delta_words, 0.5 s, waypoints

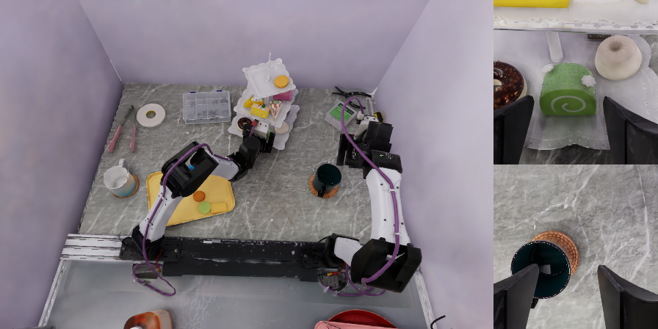R 348 799 440, 5 77 64, 100 1 -8, 63. L 74 926 621, 36 16 92, 93 1 -37, 71. Camera 972, 1 89 46, 100 -1 0

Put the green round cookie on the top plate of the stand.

R down 1 tipaway 0 close 1 L left 3 up 1 away 1 ccw 1 open 1
